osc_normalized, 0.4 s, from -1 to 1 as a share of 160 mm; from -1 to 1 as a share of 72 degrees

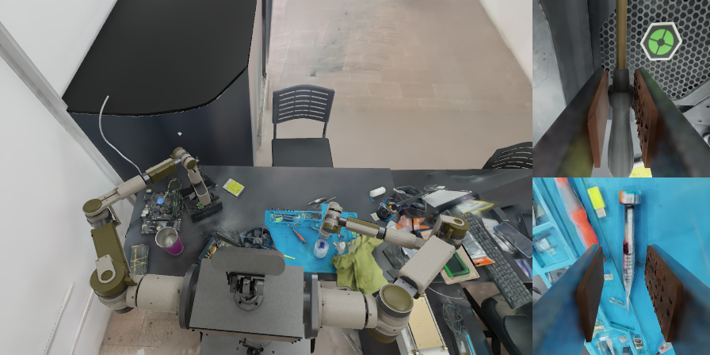R 406 -287 58, 13 -4 -99, -94 30 -14, 27. L 485 291 76, -9 -5 -99, 84 53 -10, 15. Camera -124 -45 1373, 51 3 -86, 8 -100 1

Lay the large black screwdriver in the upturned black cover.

[0.082, 0.208, -0.070, 0.001, 0.000, 0.002, 0.38, -0.026, -0.036, -0.151, 0.014, 0.015, 0.007, 1.00]
